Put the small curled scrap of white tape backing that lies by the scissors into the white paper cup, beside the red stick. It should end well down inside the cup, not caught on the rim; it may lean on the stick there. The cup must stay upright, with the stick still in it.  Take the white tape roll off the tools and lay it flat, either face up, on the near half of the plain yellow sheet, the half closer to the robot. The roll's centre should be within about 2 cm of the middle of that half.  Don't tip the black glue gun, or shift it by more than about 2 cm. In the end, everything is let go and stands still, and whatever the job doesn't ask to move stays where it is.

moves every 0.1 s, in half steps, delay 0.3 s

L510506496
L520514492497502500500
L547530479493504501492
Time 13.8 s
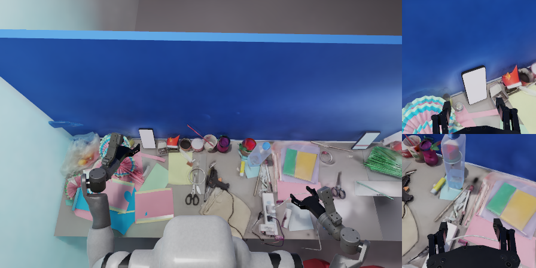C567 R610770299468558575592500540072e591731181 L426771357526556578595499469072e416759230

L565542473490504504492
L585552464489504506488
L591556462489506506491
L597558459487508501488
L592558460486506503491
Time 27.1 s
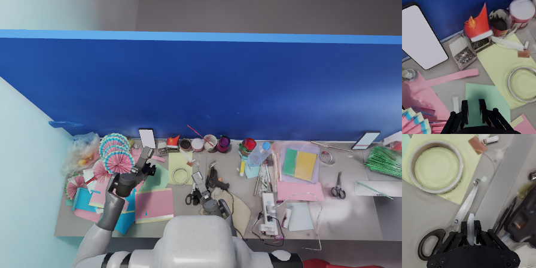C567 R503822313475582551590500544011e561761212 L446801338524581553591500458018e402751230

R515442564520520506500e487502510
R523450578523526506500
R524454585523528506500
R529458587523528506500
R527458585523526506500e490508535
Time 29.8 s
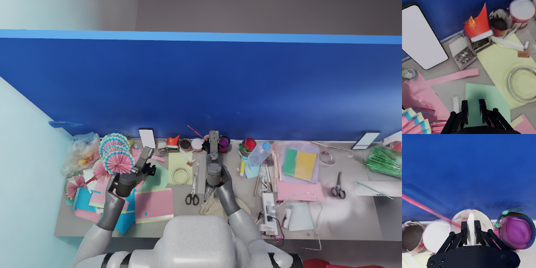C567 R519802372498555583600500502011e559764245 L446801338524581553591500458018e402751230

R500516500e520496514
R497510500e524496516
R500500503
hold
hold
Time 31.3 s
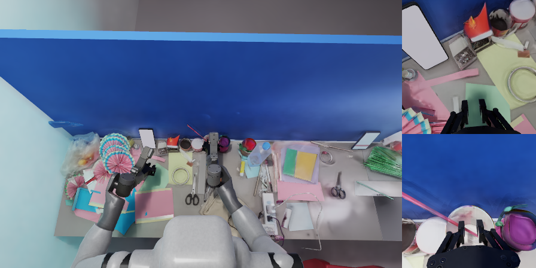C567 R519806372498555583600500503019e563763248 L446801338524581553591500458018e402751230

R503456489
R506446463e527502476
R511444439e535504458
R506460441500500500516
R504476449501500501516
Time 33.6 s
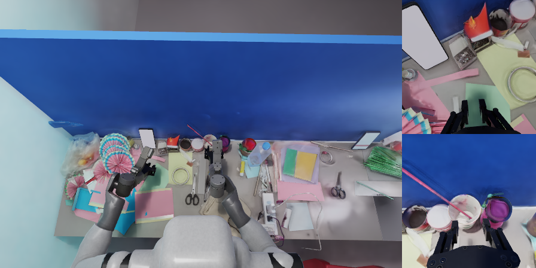C567 R522791357498555584600500502039e571764238 L446801338524581553591500458018e402751230

done
